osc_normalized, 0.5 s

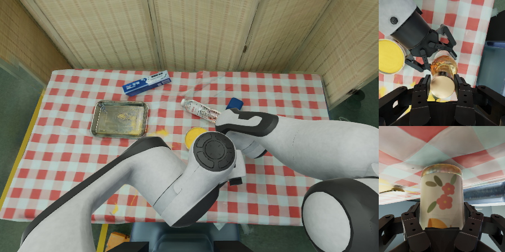R 331 -90 63, -63 63 -46, -70 -71 1, 61. L 336 -93 218, 0 0 -100, -99 -11 0, 36. Camera 252 -52 865, 37 0 -93, -1 -100 0

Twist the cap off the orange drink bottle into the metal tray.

[0.000, 0.000, 0.000, 0.000, 0.000, 0.000, 0.50, 0.000, -0.001, -0.003, 0.001, 0.002, 0.004, 1.00]
